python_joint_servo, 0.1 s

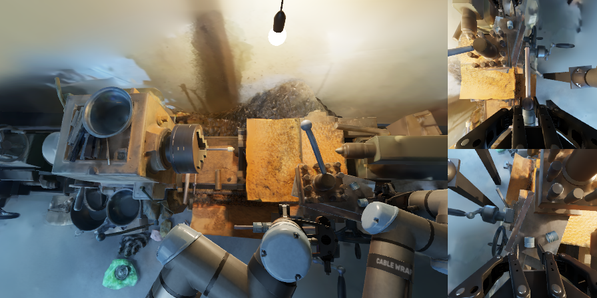R joints -117 -104 -89 -83 100 -122, 458 -579 217, -1 20 -98, 100 7 0, 43. L joints -125 -108 -62 -97 83 59, 421 -251 383, -2 -14 -99, -100 9 0, 25. Camera 506 -167 1050, 24 11 -97, -7 -99 -13
right.servo_j([-2.040, -1.820, -1.551, -1.447, 1.745, -2.125])
right.gripper.move(0.043)
left.servo_j([-2.185, -1.878, -1.080, -1.688, 1.451, 1.038])
left.gripper.move(0.025)

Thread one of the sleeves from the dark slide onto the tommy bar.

right.servo_j([-2.039, -1.827, -1.556, -1.436, 1.745, -2.124])
left.servo_j([-2.187, -1.879, -1.078, -1.689, 1.452, 1.036])
left.gripper.move(0.000)
